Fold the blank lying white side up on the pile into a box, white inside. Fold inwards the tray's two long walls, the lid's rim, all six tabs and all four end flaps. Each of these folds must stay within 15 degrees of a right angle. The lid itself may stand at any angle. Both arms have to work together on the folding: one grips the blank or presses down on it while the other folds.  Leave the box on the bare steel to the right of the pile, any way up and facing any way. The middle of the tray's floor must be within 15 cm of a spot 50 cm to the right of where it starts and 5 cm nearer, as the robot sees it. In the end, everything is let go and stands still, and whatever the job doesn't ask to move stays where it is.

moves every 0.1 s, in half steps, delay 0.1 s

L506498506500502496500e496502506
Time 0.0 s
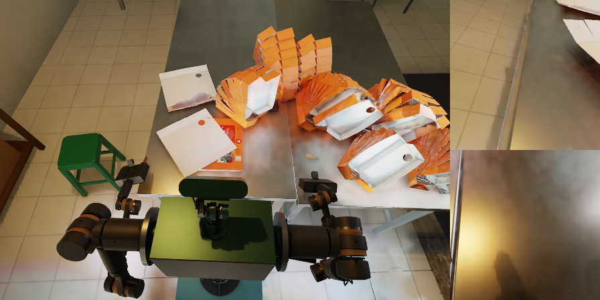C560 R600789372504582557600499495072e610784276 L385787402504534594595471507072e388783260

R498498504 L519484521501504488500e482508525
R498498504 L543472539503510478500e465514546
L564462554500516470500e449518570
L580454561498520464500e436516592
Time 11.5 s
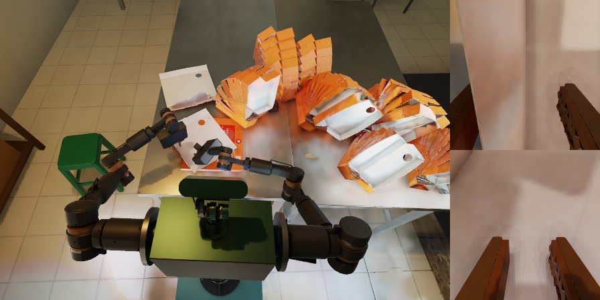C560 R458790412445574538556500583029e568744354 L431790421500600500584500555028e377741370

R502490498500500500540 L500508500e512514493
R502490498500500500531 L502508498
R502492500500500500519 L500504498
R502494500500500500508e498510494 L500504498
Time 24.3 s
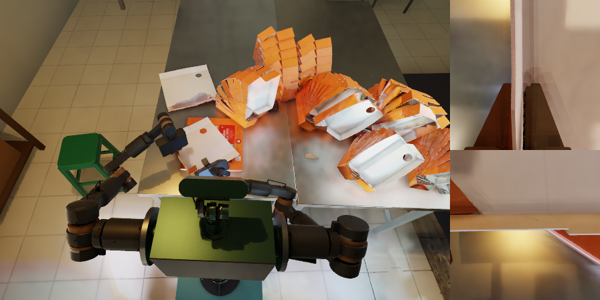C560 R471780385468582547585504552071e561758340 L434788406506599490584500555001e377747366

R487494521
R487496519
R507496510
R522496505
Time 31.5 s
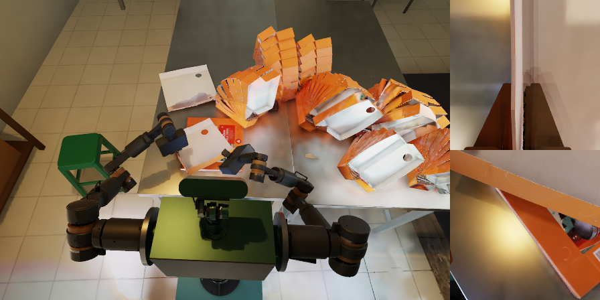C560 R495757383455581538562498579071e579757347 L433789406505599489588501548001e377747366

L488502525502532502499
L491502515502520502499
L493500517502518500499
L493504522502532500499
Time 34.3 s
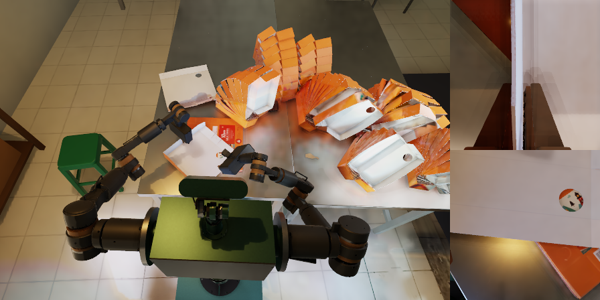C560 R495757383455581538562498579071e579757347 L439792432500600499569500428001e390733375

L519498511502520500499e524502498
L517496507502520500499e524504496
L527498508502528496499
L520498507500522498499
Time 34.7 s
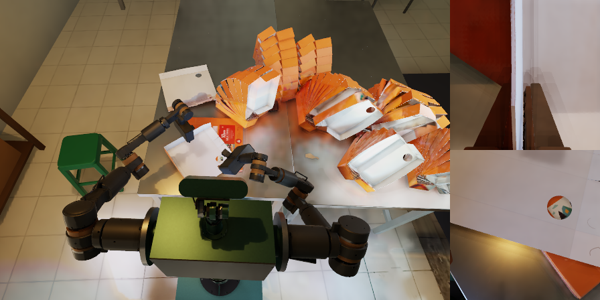C560 R495757383455581538562498579071e579757347 L444792435501600501554500416001e395731375

L520496505500520498499
L527496508502526498499
L522498507502522498499
L522496503502522498499e524500496
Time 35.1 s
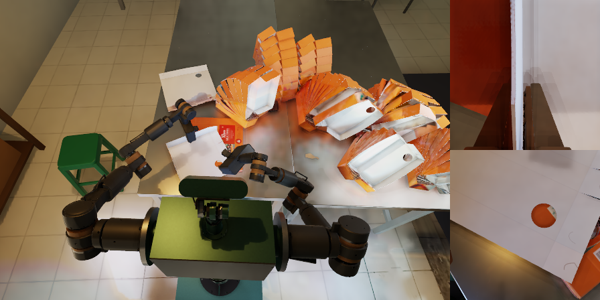C560 R495757383455581538562498579071e579757347 L448791436502600501539500408001e398729376

L526496502500526498499e528498496
L524498500500522498499
L524496500500522498499
L526498498500526498499
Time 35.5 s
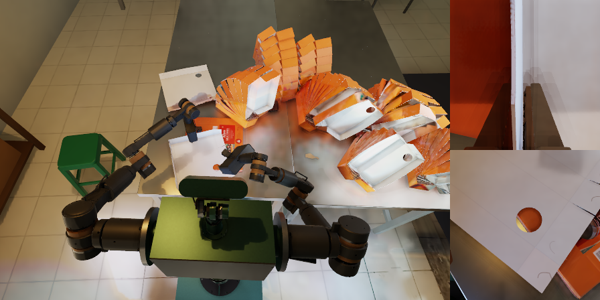C560 R495757383455581538562498579071e579757347 L453791436504600500521499402001e403728375

L524496500502522498499
L524496498500522498499
L528496496500526498499
L526496496502524498499e524500494
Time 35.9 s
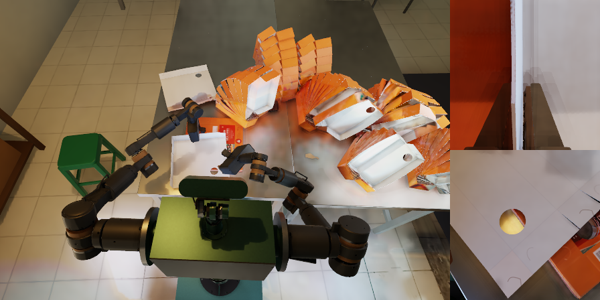C560 R495757383455581538562498579071e579757347 L459790436506600500502500400001e407726375

L524498494500522498499e524502494
L527498490498524498499
L526496492500522498499
L523498490500522498499
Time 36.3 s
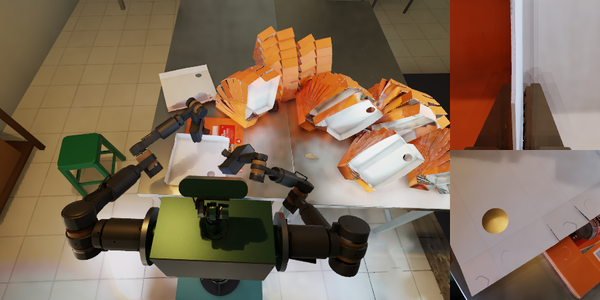C560 R495757383455581538562498579071e579757347 L464790434507600498485499401001e411725375

L525498490500524498499
L525498490500524498499
L514498493500514498499
L512498493500510498499
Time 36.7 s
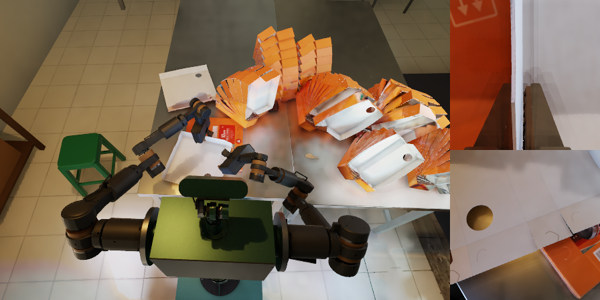C560 R495757383455581538562498579071e579757347 L469789432508600497469500405001e414723374

L515498491500516498499e518502493
L515498491500516500499e522502493
L517500491498514498499
L512498493500510498499
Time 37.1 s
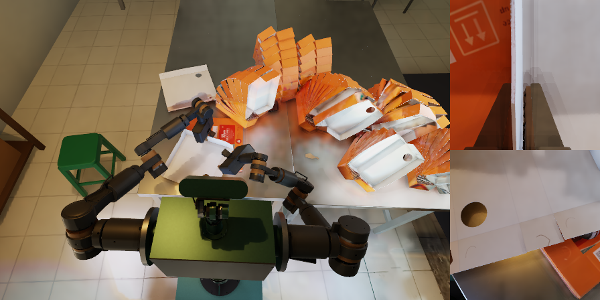C560 R495757383455581538562498579071e579757347 L472789431509600496459500409001e416723374

L510498493500510500499
L512500493500512500499
L510498493500510500499
L508498493500508500499
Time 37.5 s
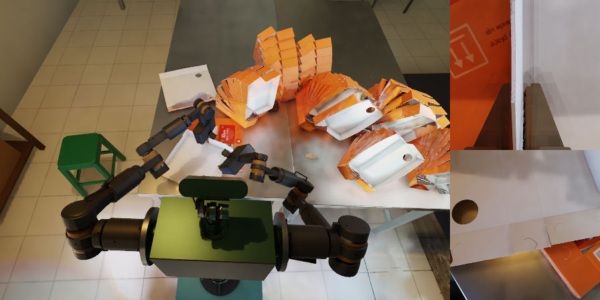C560 R495757383455581538562498579071e579757347 L474789429509599495452500412001e418723373

L508498495500508498499
L508500495498508498499
L506500496498506500499e514504493
L506498496500506500499e512508493
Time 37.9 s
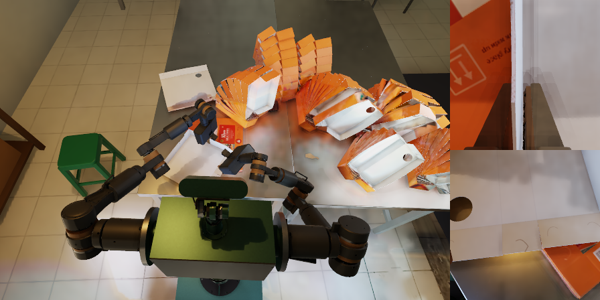C560 R495757383455581538562498579071e579757347 L475789429509599494447500415001e419722373

L508500493
L504500498500504500499
L504500496
L506498496500504500499
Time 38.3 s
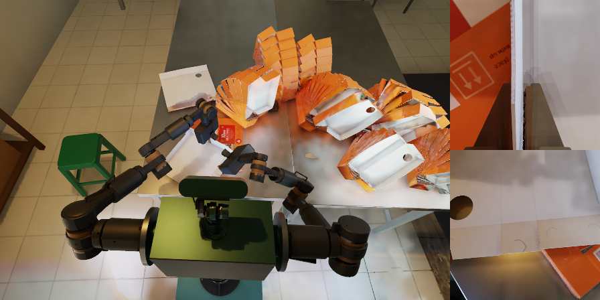C560 R495757383455581538562498579071e579757347 L476788428509599494445500417001e421723372

L506500496500506498499
L506500496500506498499
L504500496500506500499
L504498496500506500499
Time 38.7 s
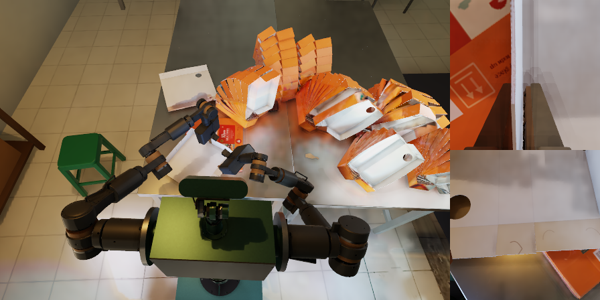C560 R495757383455581538562498579071e579757347 L477788427510599494441501419001e421723372

L504498496500506500499
L504500496e514506493
L504500498e512506493
L504502498
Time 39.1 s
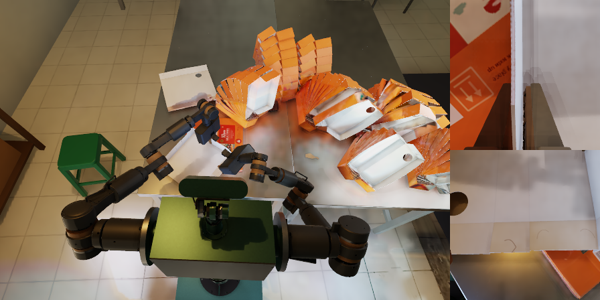C560 R495757383455581538562498579071e579757347 L478787427509599494439500421001e422723372

hold
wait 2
R513520515502500498500e526500502
R543570545506500494500e588504498
R577610565507498489500e632506491
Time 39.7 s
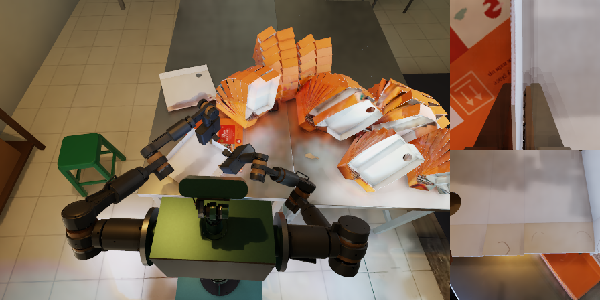C560 R498763387455580540561495579071e586757347 L478787426509599494439500421001e422723371

R571592549505498492500e609502487
R540544521e551500491
R508510503
hold
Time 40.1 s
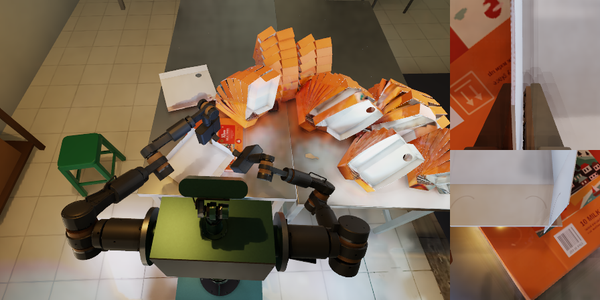C560 R508776394459581542561491579071e601757345 L478787426509599494439500421001e422723371

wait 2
R490504501
R478508501
R474510504
R474510504e489486515
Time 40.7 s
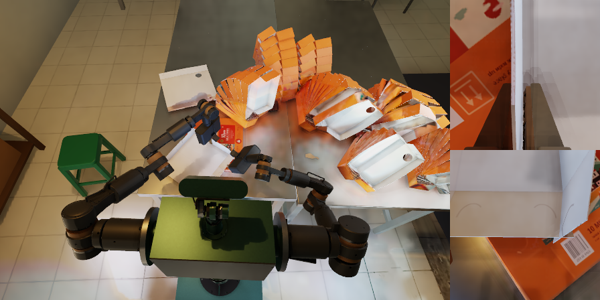C560 R504777394459581541560490579071e599757346 L478787426509599494439500421001e422723371

R476510504e493484515
R478506497
R477504488
R481502487
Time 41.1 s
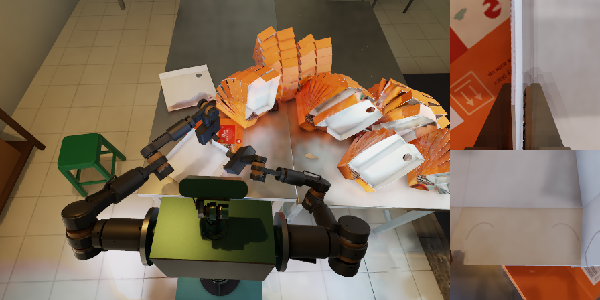C560 R499779394459581541560490579071e596756348 L478787426509599494438501421001e422723371

R481502491
R475504492
R482502495
R484502497
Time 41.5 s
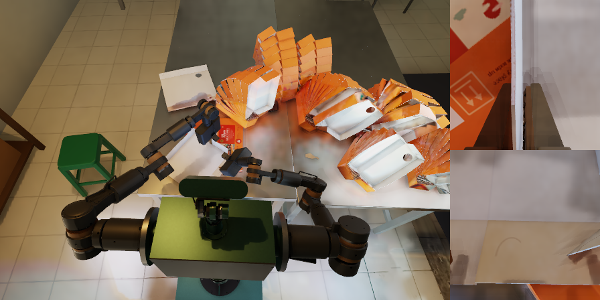C560 R495779392458581541560490579071e592756348 L478787426509599494438501421001e422723371

R480502499
R482502499
R486502501
R499502492
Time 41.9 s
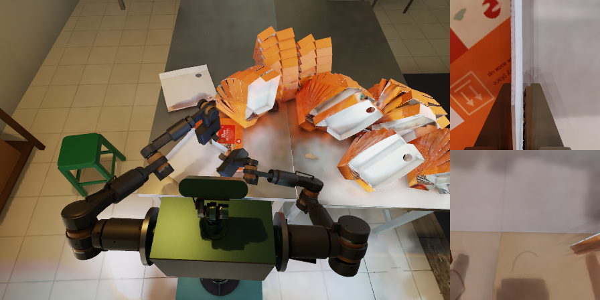C560 R491780392459581541560490579071e590756348 L478787426509599494438501421001e422723371

R513500483
R517500479
R515502485
R515506489
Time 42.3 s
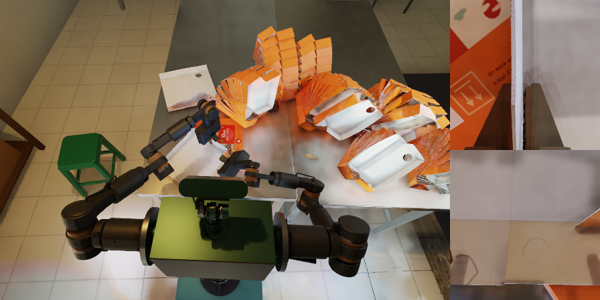C560 R494780388458581541560490580071e592757346 L478787426509599494438501421001e422723371

R519512489
R521516487
R521516485
R515512489
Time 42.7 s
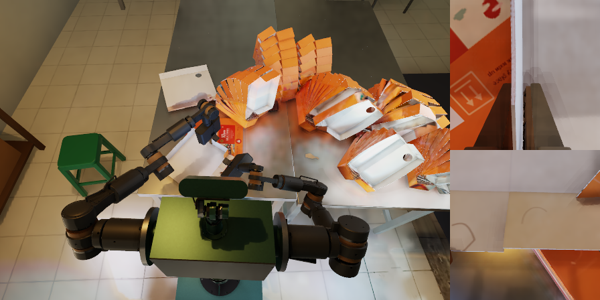C560 R498782386458581541560490579071e595759344 L478787426509599494438501421001e422723371

R510516495
R508524497
R508528495
R510528495e520500497
